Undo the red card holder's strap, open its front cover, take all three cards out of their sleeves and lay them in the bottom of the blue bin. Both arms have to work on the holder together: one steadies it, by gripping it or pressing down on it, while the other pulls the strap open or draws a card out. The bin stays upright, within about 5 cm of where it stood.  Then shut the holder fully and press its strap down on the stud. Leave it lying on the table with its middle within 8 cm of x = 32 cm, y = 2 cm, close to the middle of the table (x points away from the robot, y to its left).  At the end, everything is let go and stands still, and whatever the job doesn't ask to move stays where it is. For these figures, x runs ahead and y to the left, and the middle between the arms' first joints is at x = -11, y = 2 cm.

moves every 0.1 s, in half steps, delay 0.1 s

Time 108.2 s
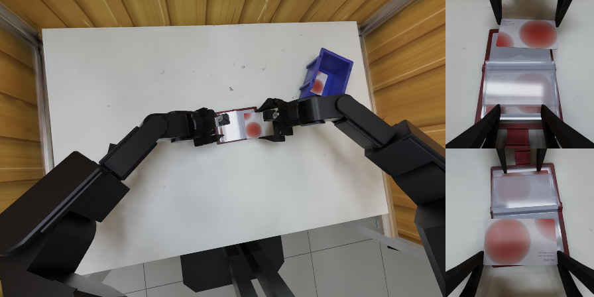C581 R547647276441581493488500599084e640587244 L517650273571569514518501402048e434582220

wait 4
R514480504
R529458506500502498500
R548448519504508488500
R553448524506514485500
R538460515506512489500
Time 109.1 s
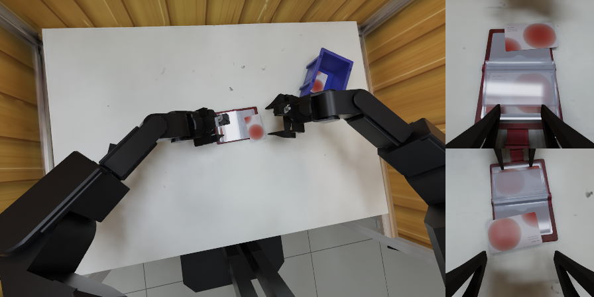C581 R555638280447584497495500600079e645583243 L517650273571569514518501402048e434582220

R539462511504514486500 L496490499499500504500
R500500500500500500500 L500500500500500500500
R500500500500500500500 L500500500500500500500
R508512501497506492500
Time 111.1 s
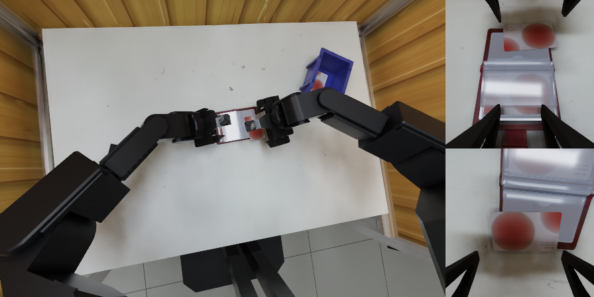C581 R551647275491599496471502596097e627579256 L517650273571569513519500402048e434582220

R494520501
R492522499
R491518495
R493512495
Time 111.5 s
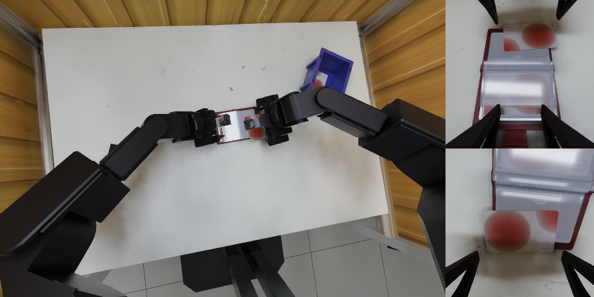C581 R551648276491600497472501596097e626578257 L517650273571569513519500402048e434582220

R495510495
R495510495
R495510495
R495512495
R495508495
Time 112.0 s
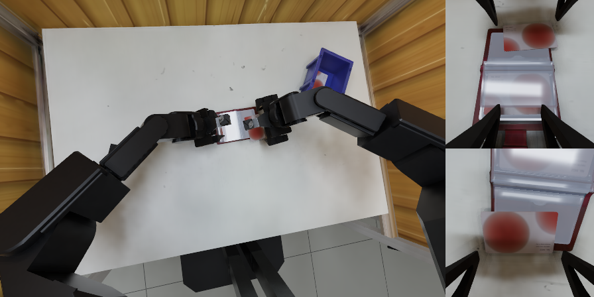C581 R551649276491600497472500596097e625578257 L517650273571569513519500402048e434582220

R499508494
R501506496
R501504496
hold
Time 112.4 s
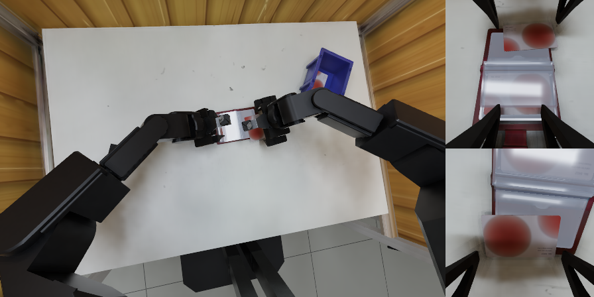C581 R551650276491600497471501596097e625579257 L517650273571569513519500402048e434582220

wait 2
R500502500
R502504500502502500500
R504508503
R504508499
R506506501
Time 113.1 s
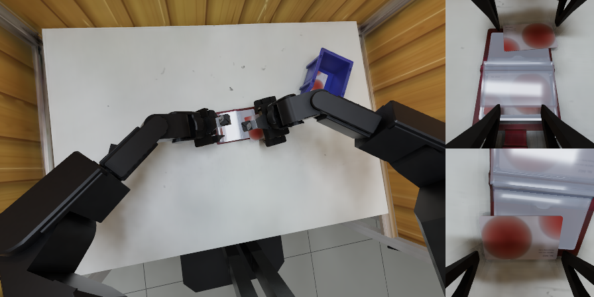C581 R551651276491600497472500596097e625579257 L517650273571569513519500402048e434582220

R506506503
R506508503
R506512503
R506512503
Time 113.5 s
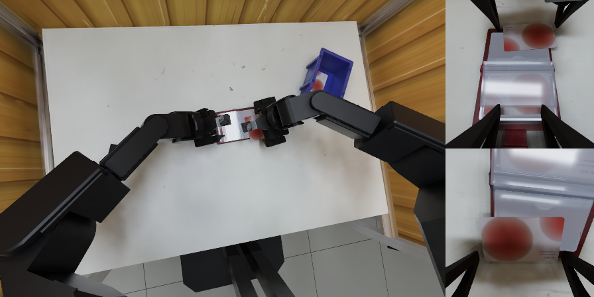C581 R551651276491600498471499596097e625580257 L517650273571570513519500402048e434582220

R506510503
R506510503
R506510503
R506510501
R506510501
R506510501
R506510501
R508502501
R510496503
R510496503
R512496504
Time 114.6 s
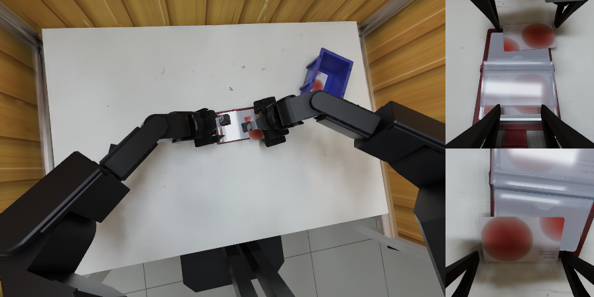C581 R551651276491600498471499596097e625580257 L517650273571570513519500402048e434582220

R510500503
R508504503
R508506503
R510510503
R510510503
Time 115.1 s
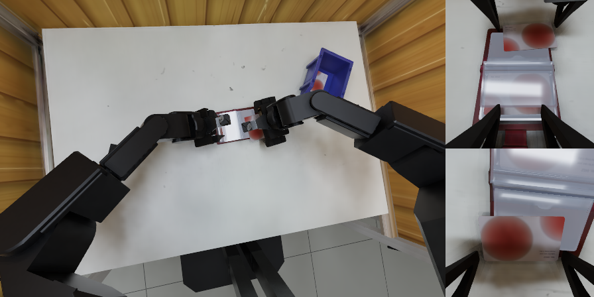C581 R551651276491600498471499596097e625580257 L517650273571570513519500402048e434582220

R510508501
R510508501
R510508501
R512508502
R510508501
R510508501
R510508501
R512504504
R512498504
R514494504
R514488504
R510488503
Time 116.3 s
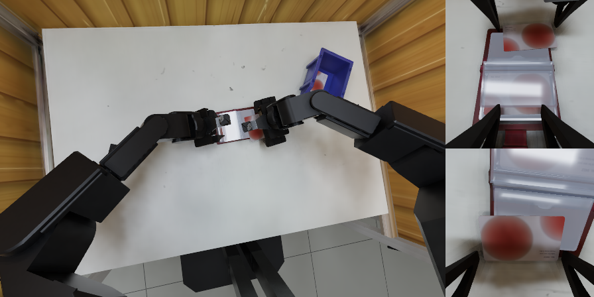C581 R551651276491600498471500596097e625580257 L517650273571570513519500402048e434582220

R507490505
R507492505
R507492505
R507490505
R507490505
R509494505
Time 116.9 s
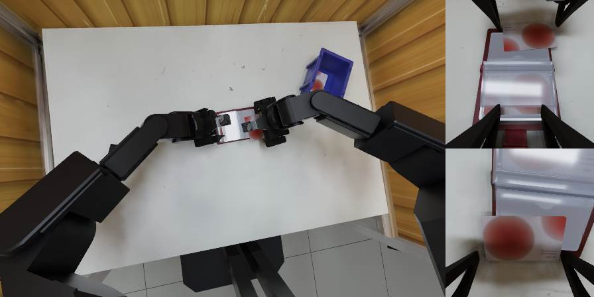C581 R551651275491600497471500596097e625579256 L517650273571570513519500402048e434582220

R509498505
R503498505
R502498502
hold
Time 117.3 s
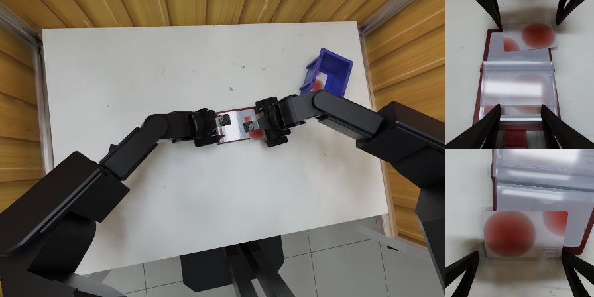C581 R552651276492600497472501596097e626579256 L517650273571570513519500402048e434582220

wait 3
R500502502
R498506502
R497510504
R496512501
R496512501
R492512499
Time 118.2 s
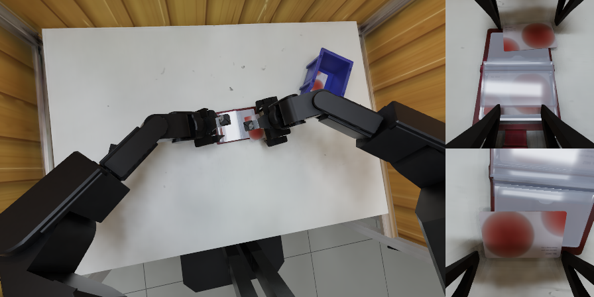C581 R552651276491600497472501596097e626579256 L517650273571570513519500402048e434582220

R490510497
R490510497
R488508496
R488508496
R489508494
R489508494
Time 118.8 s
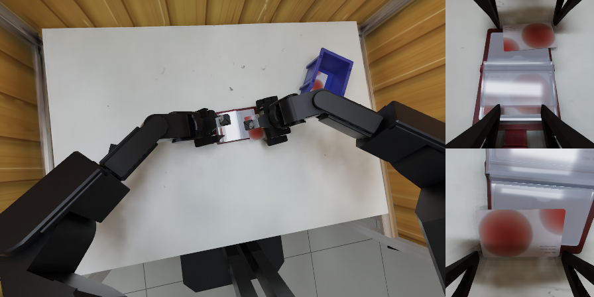C581 R552652277491600497473500596097e626579256 L517650273571570513519500402048e434582220

R489506494
R495506495
R501506496
R501504496
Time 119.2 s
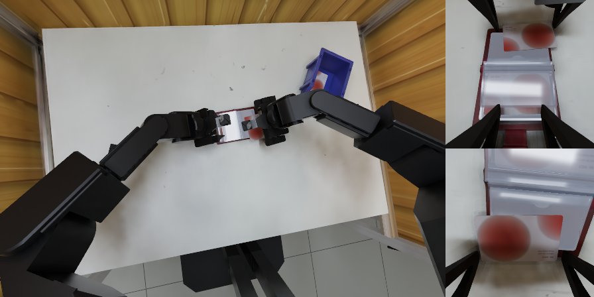C581 R551652277491600498472500596097e625580257 L517650273571570513519500402048e434582220

R501504496
R501504496
R501504496
R500504498
R500502498
R501502496500500500494
R500502498500500500494
R501502496500500500487
R501502496498500500487
R501502494498500500487
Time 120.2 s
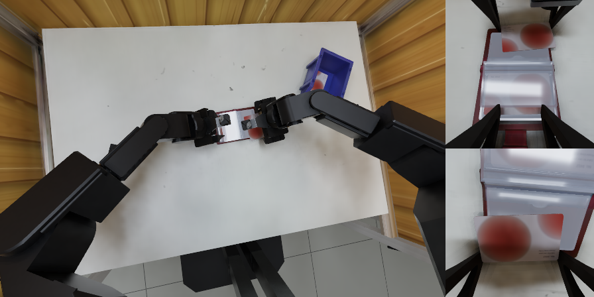C581 R551652277491600499473499596084e625580257 L517650273571570513519500402048e434582220

R501502496498500500490
R501502496500500500494
R501502496500500500494
R501502494498500500494
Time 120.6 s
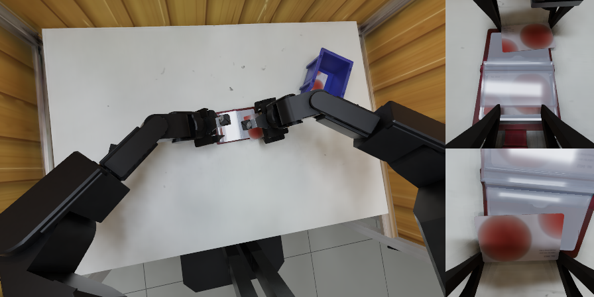C581 R551652277491600499473499596084e624580257 L517650273571570513519500402048e434582220

R501502496
R501502496
R501502496
R501502496
R501502496
R501502496
R501502496
R500496498
R500488498
R498482498
R497476504
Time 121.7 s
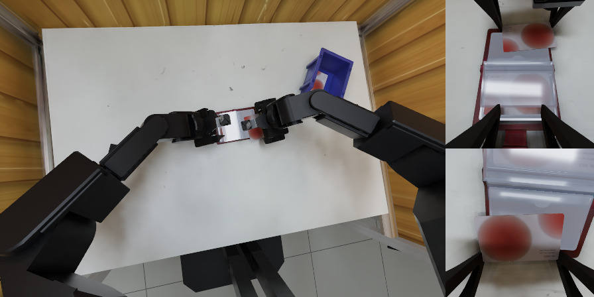C581 R551652276492600498473500596084e624580257 L517650273571570513519500402048e434582220

R497466506
R499458510
R504448515505500505490
R509438521505500505490e520450513
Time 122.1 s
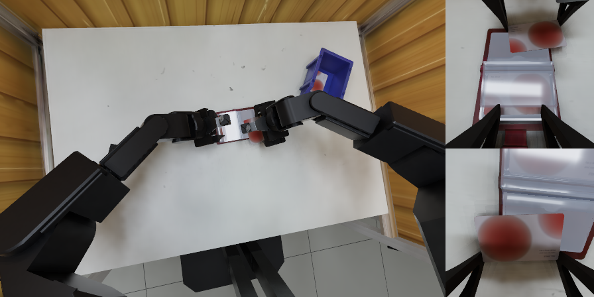C581 R550650273493600494471503596084e625578257 L517650273571570513519500402048e434582220

R528430532508504503490e535436513
R545428541510508499490
R554436536508516499490
R560442537510520499490
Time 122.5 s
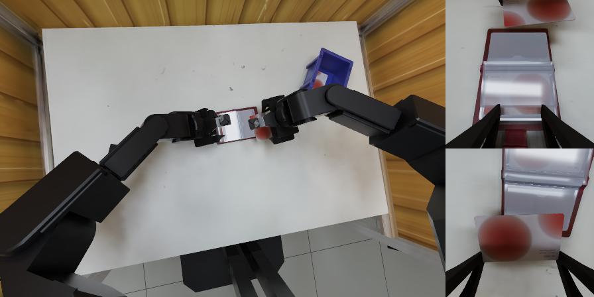C581 R556641276493600496476502597084e631571257 L517650273571570513519500402048e434582220

R563438543512522502490
R564430547512524504490e560436486
R562430547512526504490e557432486
R568434548512524500490
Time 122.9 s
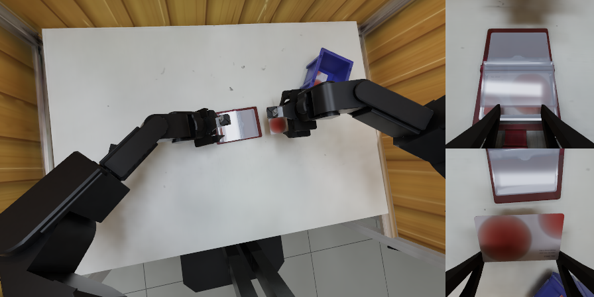C581 R567633282493600502492498600084e640566254 L517650273571570513519500402048e434582220

R565446541510522499490
R567450544510522499490
R563448553512522504490
R564450559512522504490e537450483
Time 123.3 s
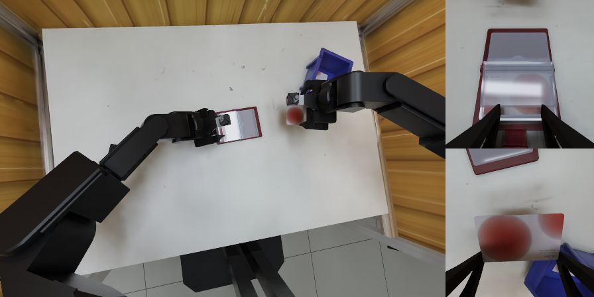C581 R578629286495600505504495600084e647559251 L517650273571570513519500402048e434582220

R568460564510520501490e528452486
R575468567510520497490
R573478567508520499490
R574480565508518499490
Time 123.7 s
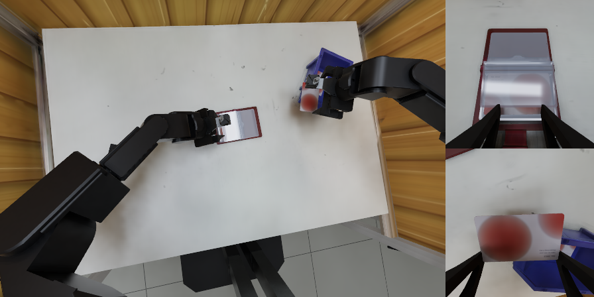C581 R587626294494600508513493599084e651555249 L517650273571570513519500402048e434582220

R575474571510520499490
R577472573510520499490
R579472574510520497490
R577472573512520498490
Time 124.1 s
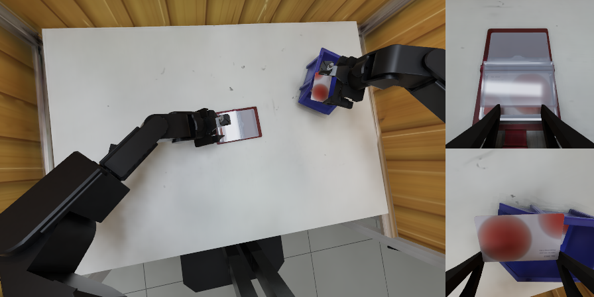C581 R599628304496599510523491597084e652554248 L517650273571570513519500402048e434582220

R562484561510516499490
R549498551508514501490
R531512539508508501490
R518522527506504501490
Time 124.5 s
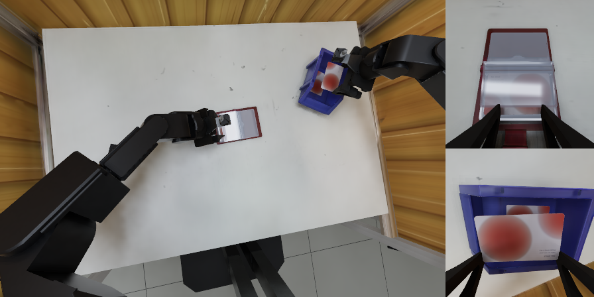C581 R608630312497599514530488595084e652554249 L517650273571570513519500402048e434582220

R500534514
R494538513
R500534514
R504528515
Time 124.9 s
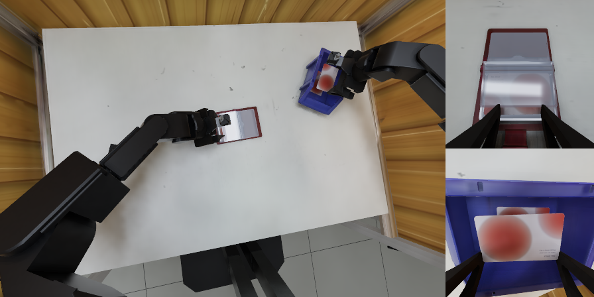C581 R609639314497599515531487594084e649557250 L517650273571570513519500402048e434582220

R504516515
R502512514
R500508514
R500506512
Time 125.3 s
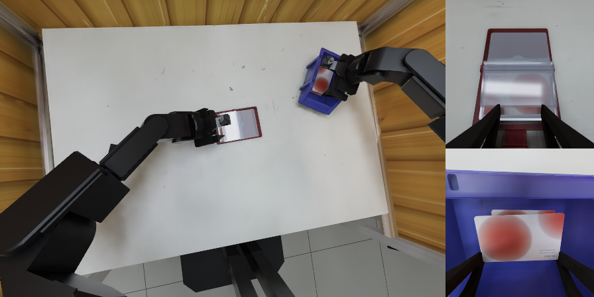C581 R609645315497599515531487594084e647560251 L517650273571570513519500402048e434582220

R503502510
R502502512
R500502512
R500504512e494512501
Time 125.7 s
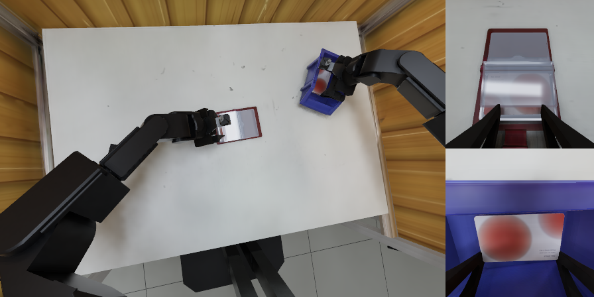C581 R610647315497599515531487594084e646561252 L517650273571570513519500402048e434582220

R500504512e496512499
R498496512
R498486516
R498484516
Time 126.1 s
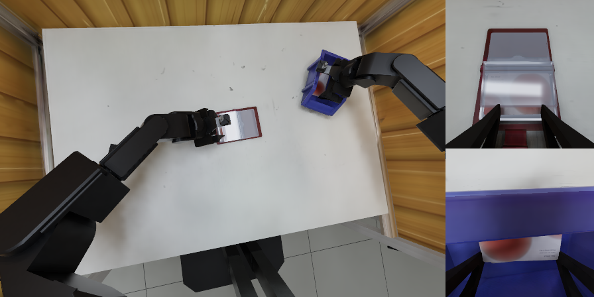C581 R610650314498599514531488594084e645563252 L517650273571570513519500402048e434582220

R498484516
R496484516
R498484516
R496484512
R497488510
R497492506
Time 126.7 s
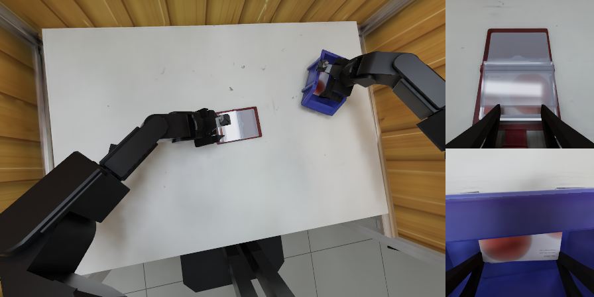C581 R610649315497599514531487594084e645563252 L517650273571570513519500402048e434582220

R497494504
R497494504
R497494504
R499494504
R499496504
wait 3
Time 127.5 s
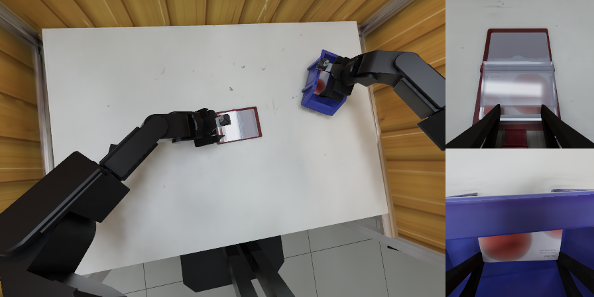C581 R610649315497599515531487594084e645563252 L517650273571570513519500402048e434582220

R500500500500500500514
R500500500500500500511
R500500500500500500508
hold
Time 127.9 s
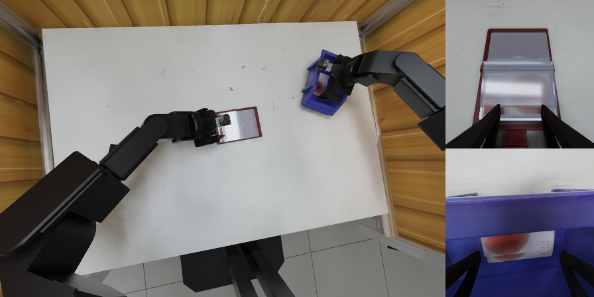C581 R610649315497599515531487594094e645563252 L517650273571570513519500402048e434582220

hold
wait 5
R499470496 L496484501499500506500
R499440494 L490470501498500514500
R491418495 L490470503497502524500
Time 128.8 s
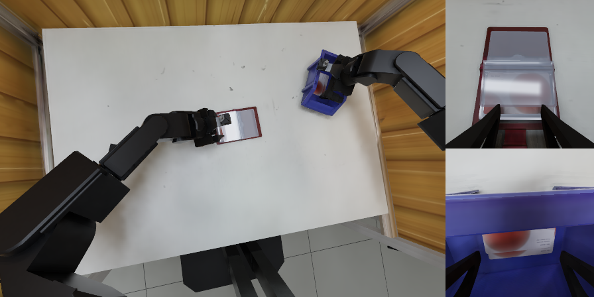C581 R607645315498599514530487595094e647561251 L516649272566574512519498402048e434581221

R511414495 L495470503498502530500
R516422488 L508476503498504532500
R508424487 L519482495496506532500
R503450490 L527486496498506516500
